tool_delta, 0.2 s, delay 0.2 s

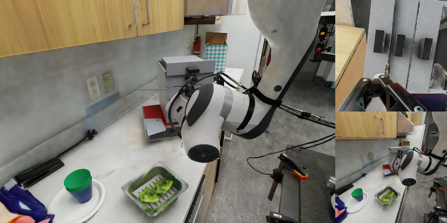R 77 251 634, 2 -5 100, 12 99 4, 68. Camera 545, -1 47 88, 100 3 0

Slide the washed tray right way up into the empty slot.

R548452497503474454499
